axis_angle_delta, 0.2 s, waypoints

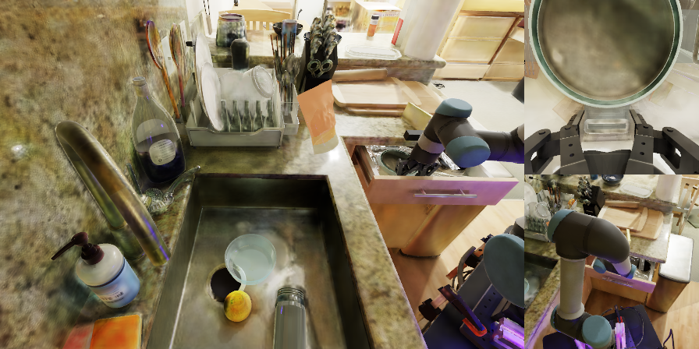R 429 -197 -104, 6 -5 -100, -59 -81 0, 47. Camera 209 609 502, 59 -44 -68, -58 -81 2

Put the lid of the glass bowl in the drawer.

position: 0.0 0.0 0.0; rotation: 0.06 -0.50 0.87 0.1; gripper: 6.4
